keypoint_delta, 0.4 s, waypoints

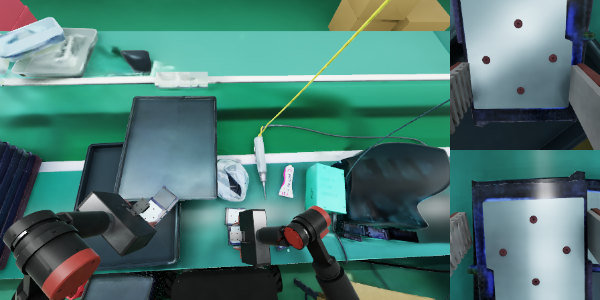R 61 710 -5, -34 94 -1, -3 0 100, 65. L -203 560 42, 11 99 13, 78 0 -63, 51. Camera 763, 3 91 40, 100 -3 0

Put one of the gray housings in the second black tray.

R455525476498500539499501456 L399487552459500544512500472
